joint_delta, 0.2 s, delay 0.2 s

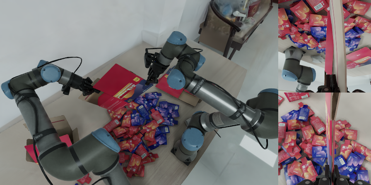R joints -80 -61 -106 -84 104 -36, 360 -312 412, 29 30 -91, 73 -68 1, 7. L joints -100 -128 -38 -136 51 -47, 558 -98 362, -49 -55 -68, 75 -66 -1, 3. Camera -26 174 1097, 42 -46 -78, -73 -68 0

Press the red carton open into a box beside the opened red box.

R497509441595531508493 L502488546505540479497
